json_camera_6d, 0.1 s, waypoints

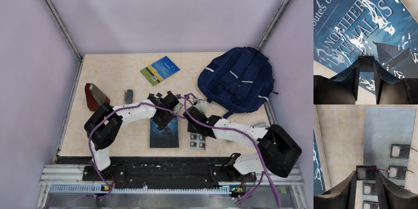R 190 114 991, 1 -10 99, 100 7 0, 28. L 26 111 1006, 21 31 93, 70 61 -36, 22. Camera 970, -3 -49 -87
{"right": {"position": [0.190, 0.114, 0.991], "rotation": [0.070, -0.992, -0.104, 0.998, 0.070, 0.002], "gripper": 0.028}, "left": {"position": [0.026, 0.111, 1.006], "rotation": [0.679, -0.729, 0.084, 0.702, 0.612, -0.364], "gripper": 0.022}}

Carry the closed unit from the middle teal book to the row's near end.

{"right": {"position": [0.190, 0.115, 0.991], "rotation": [0.067, -0.993, -0.097, 0.998, 0.067, -0.006], "gripper": 0.018}, "left": {"position": [0.023, 0.122, 1.020], "rotation": [0.688, -0.714, 0.130, 0.704, 0.612, -0.360], "gripper": 0.012}}
